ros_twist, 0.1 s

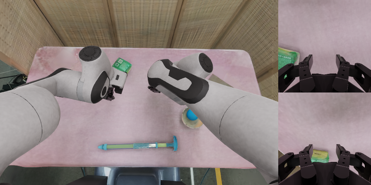R 572 -67 138, 16 46 -88, -96 26 -4, 50. L 512 123 124, 0 -8 -100, -98 19 -1, 50. Camera 240 -21 856, 35 2 -94, 7 -100 0

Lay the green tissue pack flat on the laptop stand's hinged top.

right_twist: {linear: {x: 0.071, y: 0.123, z: -0.019}, angular: {x: 0.28, y: -0.07, z: -0.18}}
right_gripper: {position: 0.050}
left_twist: {linear: {x: 0.134, y: 0.052, z: 0.005}, angular: {x: 0.04, y: 0.00, z: -0.11}}
left_gripper: {position: 0.050}
